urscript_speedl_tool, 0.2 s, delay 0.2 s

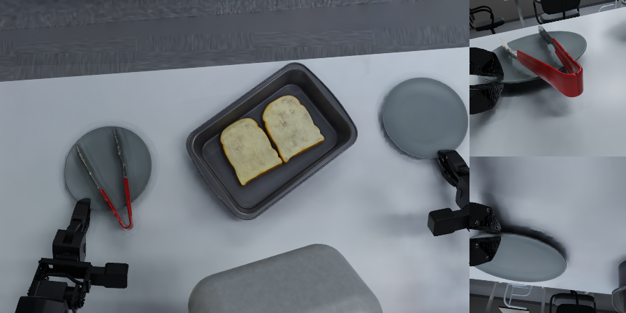R 486 1103 260, -17 64 75, -15 -76 63, 6. L -339 1102 146, 1 63 78, -16 77 -62, 7. Camera 1123, 0 97 23, 100 0 0

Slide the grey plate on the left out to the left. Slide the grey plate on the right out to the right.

speedl(in_tool([0.000, 0.000, 0.000, 0.00, 0.00, 0.00]), a=5) # right
rq_move(255) # right
speedl(in_tool([-0.003, -0.006, 0.003, 0.02, 0.01, 0.00]), a=5) # left
rq_move(255) # left
